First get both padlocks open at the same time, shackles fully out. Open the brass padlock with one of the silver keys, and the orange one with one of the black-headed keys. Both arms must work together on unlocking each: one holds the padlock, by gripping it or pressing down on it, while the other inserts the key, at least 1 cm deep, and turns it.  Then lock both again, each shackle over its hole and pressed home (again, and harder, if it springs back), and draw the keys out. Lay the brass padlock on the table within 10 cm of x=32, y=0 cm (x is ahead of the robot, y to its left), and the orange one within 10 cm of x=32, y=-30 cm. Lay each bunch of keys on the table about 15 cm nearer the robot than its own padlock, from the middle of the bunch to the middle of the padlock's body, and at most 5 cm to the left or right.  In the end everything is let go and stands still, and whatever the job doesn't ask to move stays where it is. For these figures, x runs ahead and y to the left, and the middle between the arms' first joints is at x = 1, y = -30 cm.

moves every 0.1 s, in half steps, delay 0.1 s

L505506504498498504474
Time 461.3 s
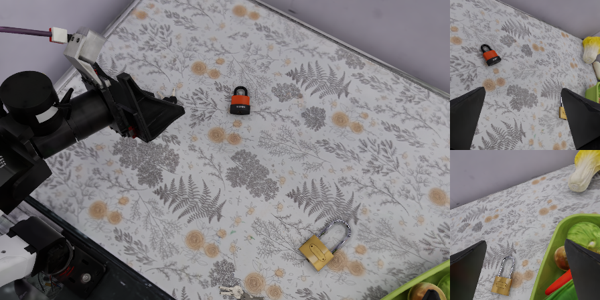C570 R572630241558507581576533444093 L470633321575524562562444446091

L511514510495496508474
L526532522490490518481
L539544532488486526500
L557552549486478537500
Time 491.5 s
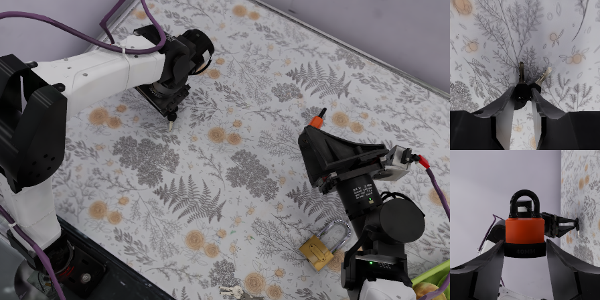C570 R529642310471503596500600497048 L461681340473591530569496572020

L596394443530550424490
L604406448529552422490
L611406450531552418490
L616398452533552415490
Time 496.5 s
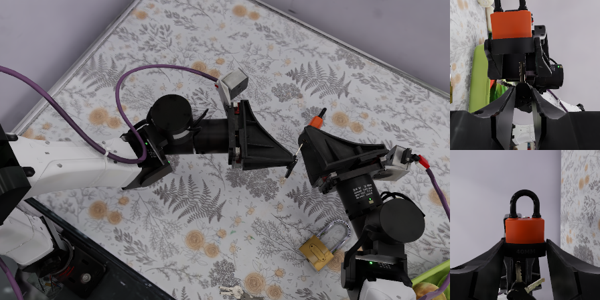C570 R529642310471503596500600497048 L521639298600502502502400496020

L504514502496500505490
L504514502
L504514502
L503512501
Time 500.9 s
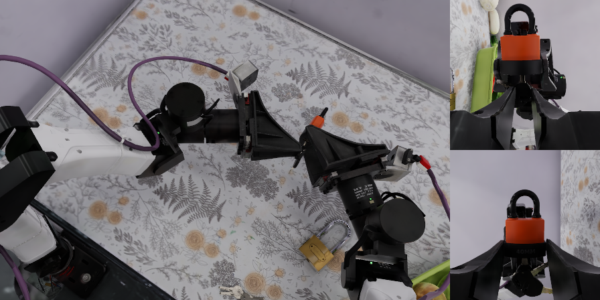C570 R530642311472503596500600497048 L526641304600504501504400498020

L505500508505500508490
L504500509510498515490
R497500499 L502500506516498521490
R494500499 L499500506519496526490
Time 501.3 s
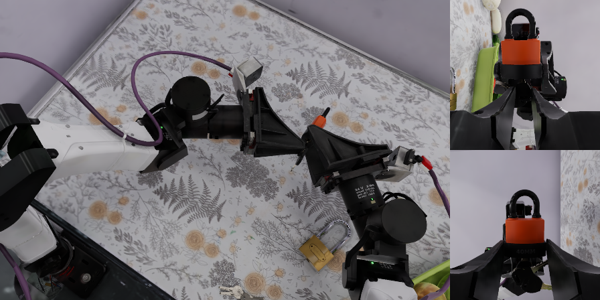C570 R531642311473503596500600497048 L527641305600508500508400497020

R492498498 L495500503521496529490
R492498498 L494500502522494531490
R492498498 L494500502525494532490
R492498498 L494500502526492533490
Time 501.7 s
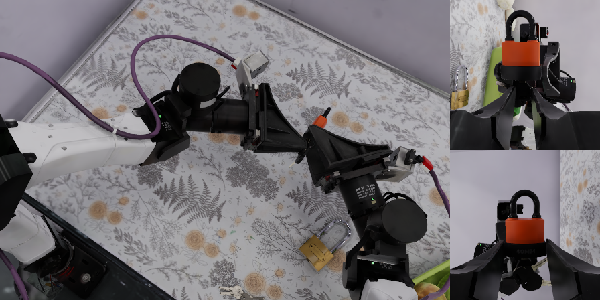C570 R531642311473503596500600497048 L527641305598520499520403489020

R492498498 L494500502527492535490
R493498500 L494500502527492535490
R493498500 L493500504530492536490
R493498500 L493500504531492537490
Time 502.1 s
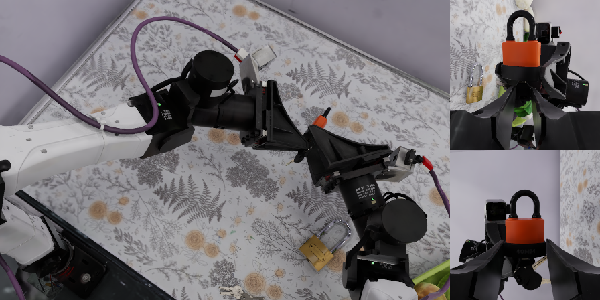C570 R531642311473503596500600497048 L527641305594534501533408480020

R493498500 L493500504532492539490
R494498499 L492498503535492539490
R494498499 L492500503535492539490
R496498500 L493500504535492539490
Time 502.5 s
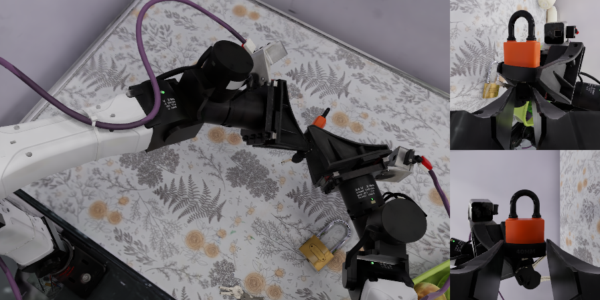C570 R530642311472503596500600497048 L527641304586550507550419470020

L496500505536494541490
L499500506533496536490
L499502506528496529490
L500502507521498518490
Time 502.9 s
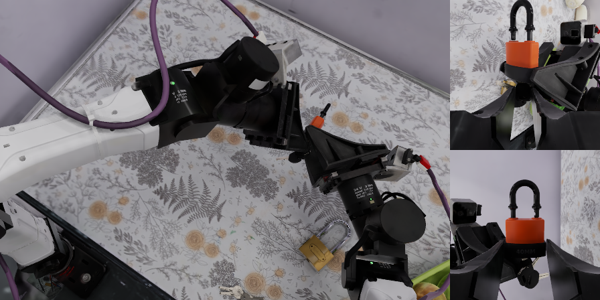C570 R530642310472503596500600497048 L526640304575564515564435460020

L500502507516498511490
R504500502 L500500507512498504490
R506500501 L503500505511498502490
R506500501 L503502505510498501490
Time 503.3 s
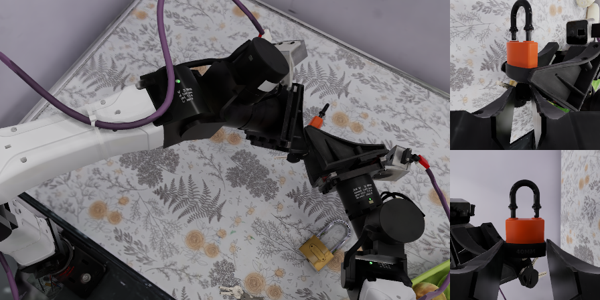C570 R529642310471503596500600497048 L526640304573566516566437458020

R506500501 L503500505510498501490
R506500501 L503500508508498502490
R506498501 L502500506506498501490
R506498501 L502498506
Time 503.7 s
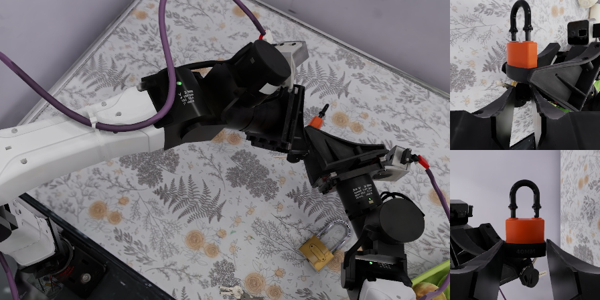C570 R529642310471503596500600497048 L526641304572566519567439457020

R507498503
R506498501
R506498501
R506498501
R506498501 L503498501497500492490
R506498501 L501498502490500485490
R504498502 L500500500481500470490
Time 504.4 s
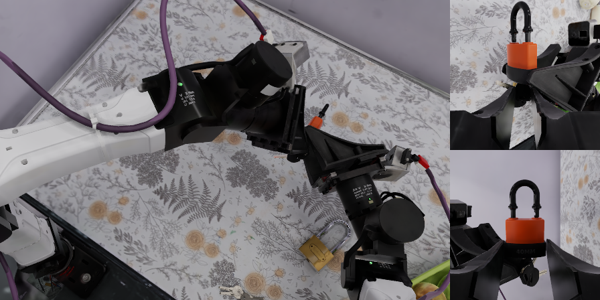C570 R530642310471503596500600497048 L527641304573566519567440456020

L498500501471502455490
R497494499 L494498499463500445490
R497490499 L494492499461502442490
R497488499 L494490499462502444490
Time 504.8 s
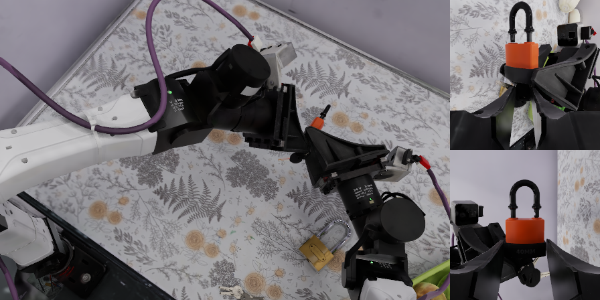C570 R530643311472504596501600496048 L527642305585551512552422466020

R497488499 L494490499464502447490
R497488499 L493490497465502449490
R494488499 L492490498467502452490
R494488499 L492490498468502454490
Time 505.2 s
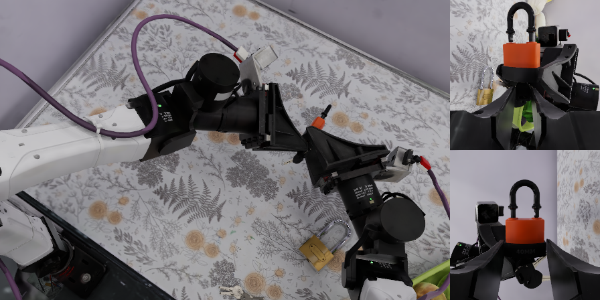C570 R531643311473504596501600496048 L527642305595532506532408480020

R496490498 L493492497472504456490
R496492498 L493494497474504460490
R496494498 L492494495475504461490
R493494497 L490494495478504466490
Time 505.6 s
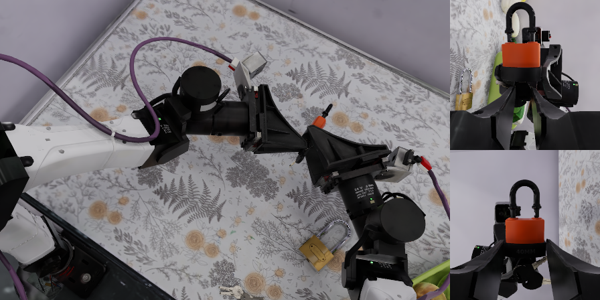C570 R531643311474504596500600496048 L527642305599514503515401492020

R493494497 L490494495481502470490
R491494496 L487494494486502478490
R491494496 L487494494490502485490
R491494496 L488494496495502492517
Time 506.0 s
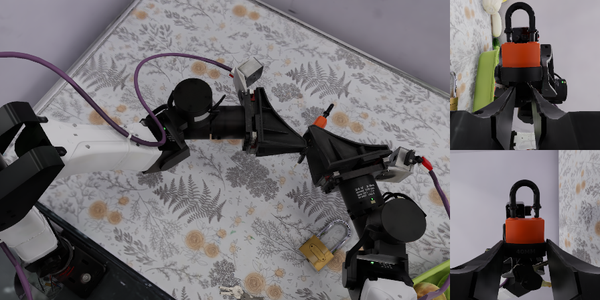C570 R531642311474503597500600497048 L527642305600503502503400498020

R491498496 L488496496497502495517
R492502498 L488502496496502498516
R506506501 L489510490494504502500
R506508501 L490510492494504502500
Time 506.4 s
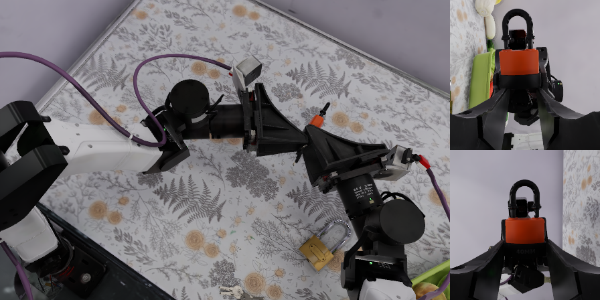C570 R529641310471501596499600498048 L527640306600500503500400498035

R507508503 L490510492
R509508504 L492510495
R511508502 L495510496
R512506504 L498508497
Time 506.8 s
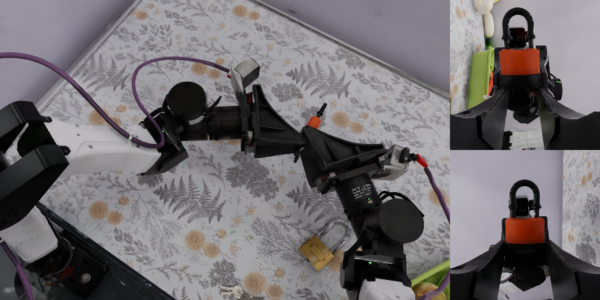C570 R528641310469502595499600497048 L526641305600500502500400500036

R515504505499506498490 L498506497
R515504505501506497490 L499506498
R513504506501506497490 L499504498
R512502504
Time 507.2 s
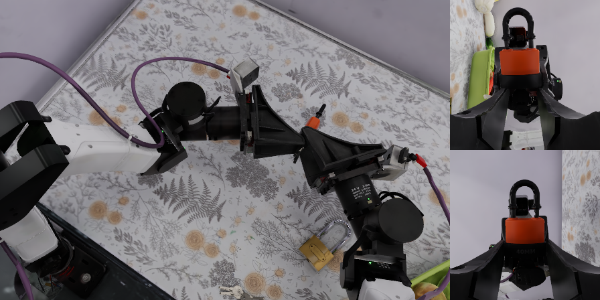C570 R528642310469503595499600497048 L526641305600500502500400500036

R508502505
R507502503
R507502503
R504502502
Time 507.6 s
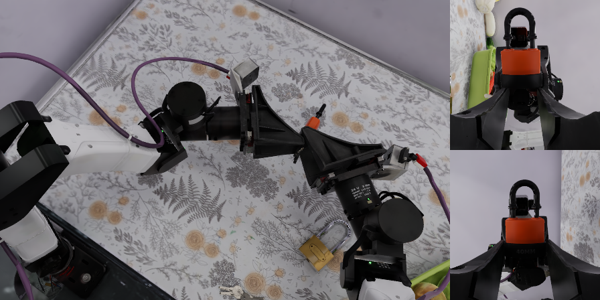C570 R528642310470503595500600497048 L526642305600501502501400501036

R504502502
R504502502
hold
hold
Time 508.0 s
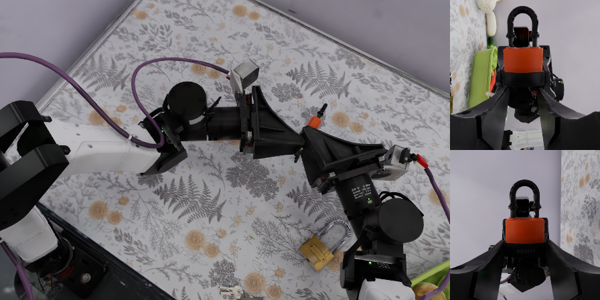C570 R529642310471503596500600497048 L526642305600501502501400501036

hold
R515500498 L485496498
R527500494 L470496498
R541512483494498490490 L436498500510502505500
R550522475486496478490 L410490503520502509500
R522538467474492460490 L411490509539506520500
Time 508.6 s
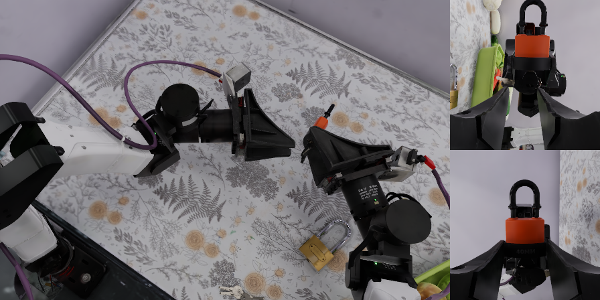C570 R535643310473505596503600496048 L519644306600505503505400501036

R488546463467486445490 L428498510554512532500
R458552460461482435490 L448518507562516546500
R449560461457480430490 L456534509564518556500
R450578459452482429490 L455538515566516558500
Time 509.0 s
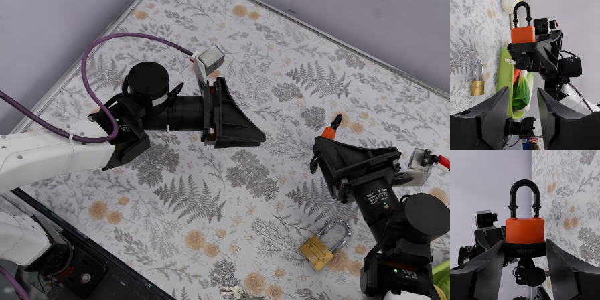C570 R533646306473524593530594485048 L509642308598519503520405475036

R458590456448486426490 L449538516567516559500
R467596452445490426490 L444540519568514561500
R472592449447490425490 L441538523569512563500
R474582448449492424490 L438534525570512562500
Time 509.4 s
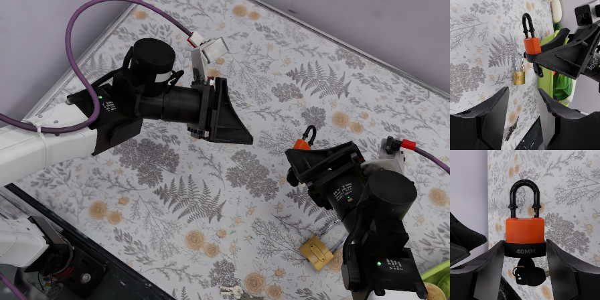C570 R525656303479550584560574471048 L503646311590543506540425447036

R478580447449492424490 L438530525570512562500
R484582449449494424490 L438526525571514559500
R488594448446494423490 L442520525571514559500
R493614445443496422490 L445514526570514557500
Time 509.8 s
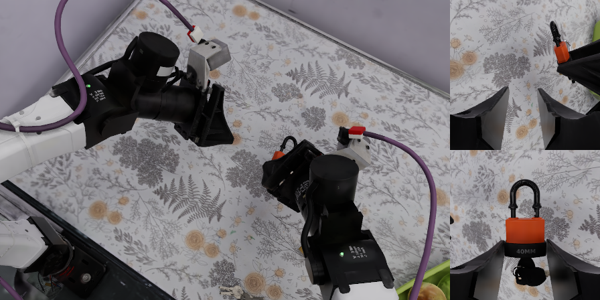C570 R517662299497569573585540465048 L493652314574565519554462425036

R497622440440498422490 L448508531569512553500
R507630444451500434490 L459498529557510542500
R515632450459502448490 L468490528547508532500
R528616458472504463490 L481486522531504518500
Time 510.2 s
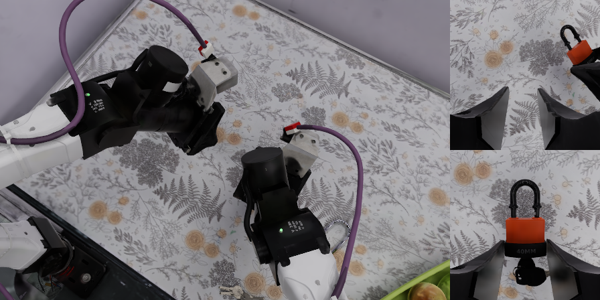C570 R511675295512578561593513465048 L487654316562572531554490416036

R535600466479506475490 L491486515519504511500
R532582468484504482490 L499482510512502504500
R526574469487504487490 L503482505508502502500
R520562473486502490490 L505480504507502500500
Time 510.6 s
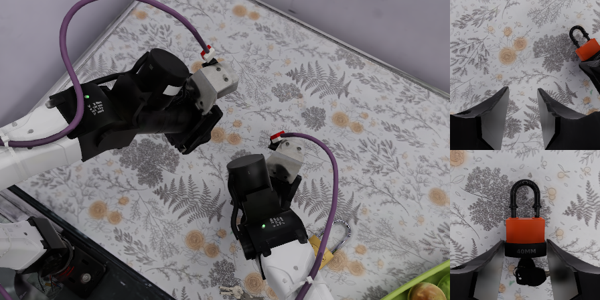C570 R513683295518579559593506464048 L485655318559573535553497415036

R521556470486502490490 L507480503506502498500
R520550468484502489490 L508480502506502498500
R521548465484504489490 L508482502505502497500
R521548465484504489524 L506488501
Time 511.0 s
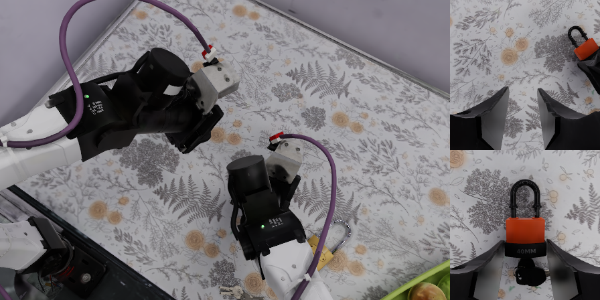C570 R513683295518578559593506464048 L486653318559573536552499415036

R521548465484504489524 L501494502
R519546467485502491523
R514540470484502494500
R508528476488500496500
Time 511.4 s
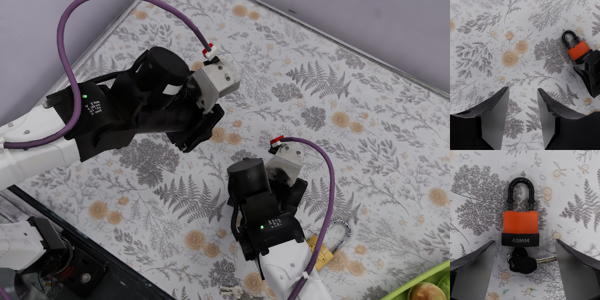C570 R515687293521580556593502463070 L486652318559572536552500415036

R505514485492500498500
R504504488
R502502489
R502502492
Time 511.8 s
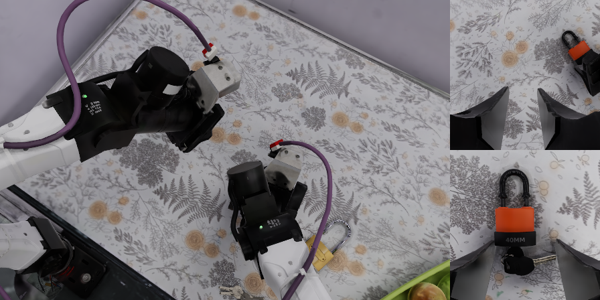C570 R515689292522581554593500462070 L486652318559572536552500415036

R500486493
R500472496
R499436498
R498400504
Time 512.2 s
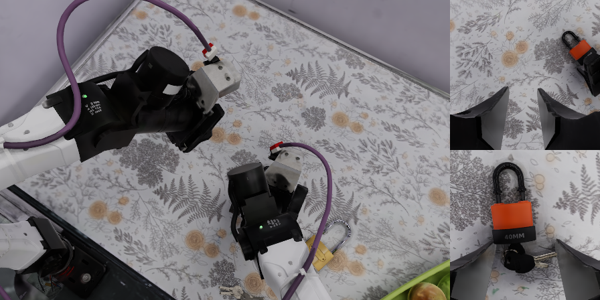C570 R516690289523583551593497462070 L486652318559572536552500415036

R509376496510508501507
R521360489517516501507
R552392459522534498505
R575430435525550494500
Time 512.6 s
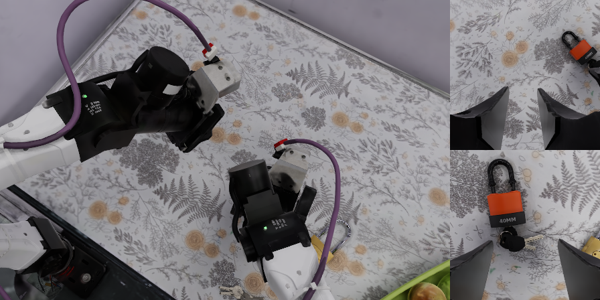C570 R519677286527582550591495459077 L486652318559572536552500415036

R596472412525562491500
R608496402524568489500
R597506421527564490500
R584508442531560492500
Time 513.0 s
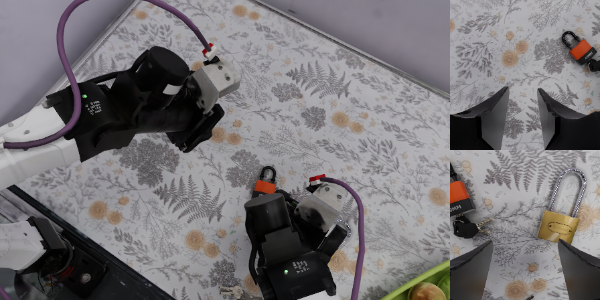C570 R533678269545578544577491437077 L486652318559572536552500415036

R555510474528544496500
R532514498526530500500
R515498519524518501500
R507488526523512502500
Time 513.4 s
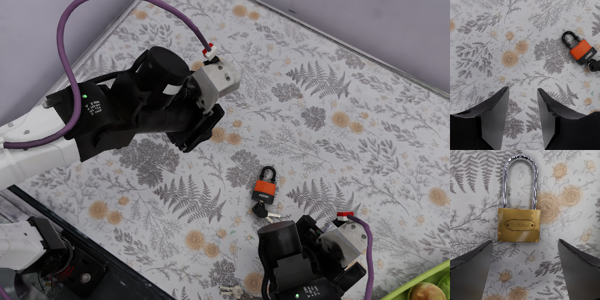C570 R539683262554574540567491426077 L486652318559572536552500415036

R505484526520510501500
R504484521515508502500
R505486518515508502500
R505488516513508501500
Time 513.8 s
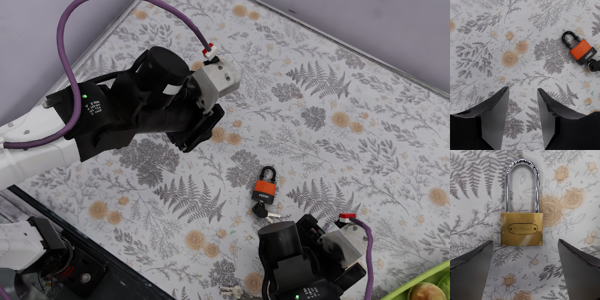C570 R539682263555573542565494425077 L486652318559572536552500415036

R504488514511506502500
R504490509508504502500
R502492506
R500492504
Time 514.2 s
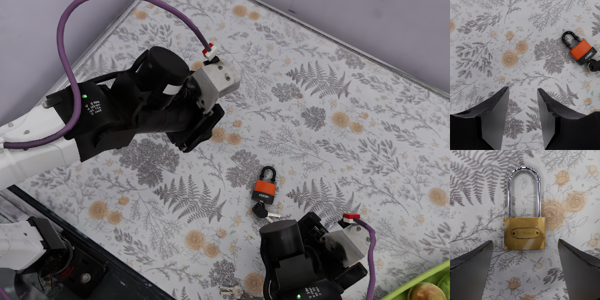C570 R540682265555571543563498423077 L486652318559572536552500415036

R498494501
R500496500
hold
hold
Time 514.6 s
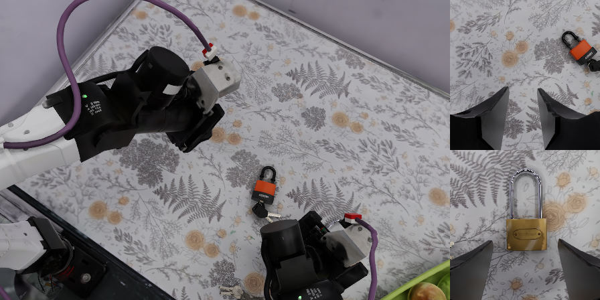C570 R540681265555571544563499423077 L486652318559572536552500415036

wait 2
R502514499
R504524500500498500500
R504538500
R504544502502496499500
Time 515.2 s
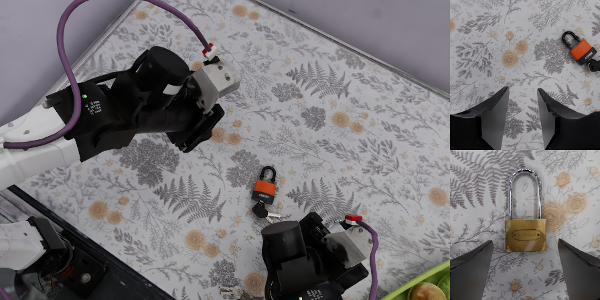C570 R541683265555571544563500422077 L486652318559572536552500415036

R502544506
R500544507
R500534507
R499524506496496498500
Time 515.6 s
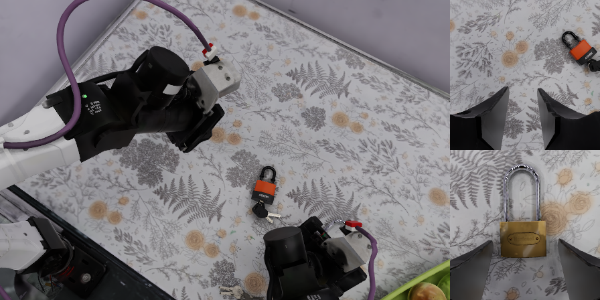C570 R541687265555570546563502422077 L486652318559572536552500415036

R498518504494496499500
R500518500493496497500
R501518497492496498500
R500518496492496498500
